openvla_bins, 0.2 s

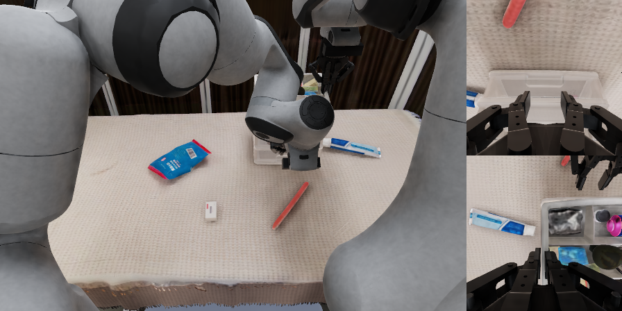R 275 -197 877, 3 75 66, -100 1 4, 5. L 170 -14 891, 3 21 98, -100 2 3, 40. Camera 675, -3 -75 -66

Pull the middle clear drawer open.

128 128 128 128 128 128 0 128 125 132 128 129 129 120
